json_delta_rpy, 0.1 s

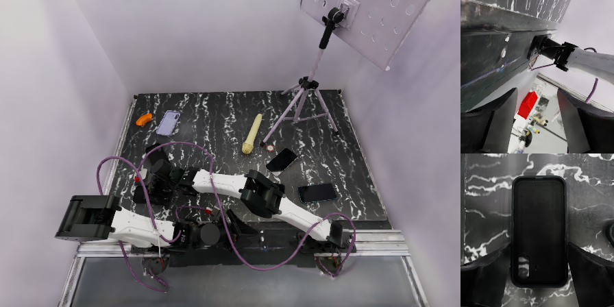R 189 340 20, 0 80 -60, 100 -2 -2, 75. L 10 -27 84, 29 -85 -43, 38 -31 87, 54. Camera -122 23 851, 51 2 -86, 0 -100 -2

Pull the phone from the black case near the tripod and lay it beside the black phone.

{"right": {"position": {"x": 0.1, "y": 0.0, "z": 0.5}, "rotation": {"roll": -0.1, "pitch": 0.2, "yaw": 0.1}, "grip": 1.00}, "left": {"grip": 0.61}}
